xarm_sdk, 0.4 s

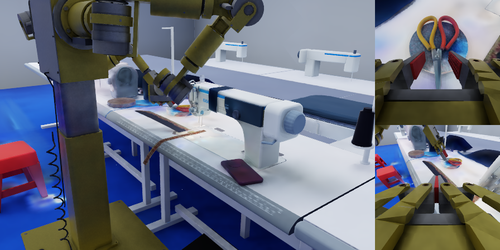R 310 -107 149, 44 78 -45, 87 -49 0, 0. L 553 191 47, 42 -48 -77, -76 -65 -1, 46. Camera -337 -1209 476, 55 77 -32, 82 -58 0
right.set_servo_cartesian([309.5, -107.2, 149.4, 179.8, -63.1, 60.8])
right.set_gripper_position(0)
left.set_servo_cartesian([553.4, 191.1, 47.0, -179.5, -39.5, -50.1])
left.set_gripper_position(474)

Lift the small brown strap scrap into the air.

right.set_servo_cartesian([309.7, -107.3, 149.4, 179.7, -63.1, 60.8])
left.set_servo_cartesian([540.6, 200.2, 94.8, -179.4, -40.0, -50.1])
left.set_gripper_position(471)
